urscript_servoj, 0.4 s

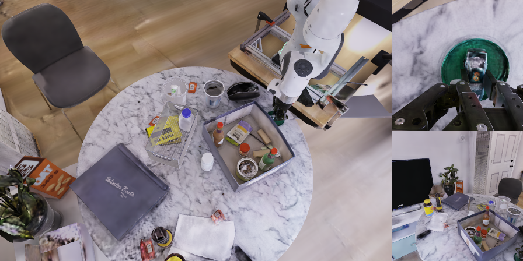R joints 35 25 -10 -169 -11 196 69, 252 127 23, 1 0 -100, 55 83 1, 25. Camera 953 323 1073, -31 -34 -89, -73 68 0
servoj([0.6105, 0.4394, -0.1784, -2.9516, -0.1906, 3.4145, 1.2086])
rq_move(181)

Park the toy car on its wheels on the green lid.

servoj([0.5999, 0.4398, -0.1741, -2.9516, -0.2057, 3.4207, 1.2098])
rq_move(255)
